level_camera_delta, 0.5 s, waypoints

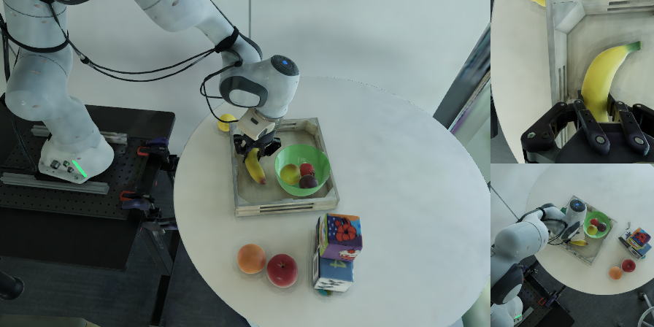R 15 841 631, -22 98 -2, 97 22 8, 36. Camera 872, 0 81 59, 100 0 0

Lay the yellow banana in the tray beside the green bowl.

R502488502500500501515
